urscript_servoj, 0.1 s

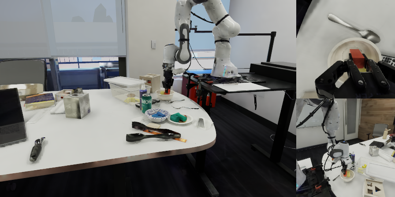R joints -2 35 -1 -146 8 181 38, 414 -26 75, 0 1 -100, 75 66 1, 29. Camera 854 1323 476, -20 -93 -31, -98 21 0
servoj([-0.0336, 0.6141, -0.0098, -2.5496, 0.1350, 3.1615, 0.6572])
rq_move(170)

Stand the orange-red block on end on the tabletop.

servoj([0.0178, 0.4258, -0.0453, -2.6422, 0.1397, 3.0668, 0.6722])
rq_move(255)
